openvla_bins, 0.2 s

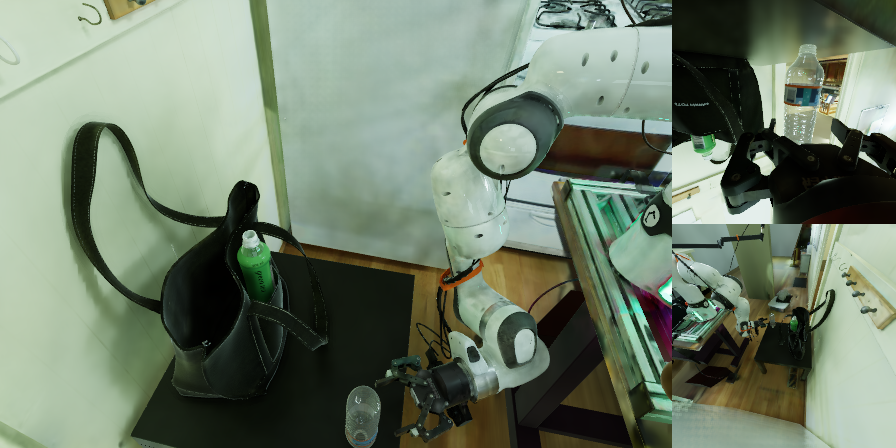R 91 348 722, -95 24 -21, 32 69 -65, 89. Camera 869, 0 -72 -70

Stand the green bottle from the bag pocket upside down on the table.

114 95 134 127 135 137 255
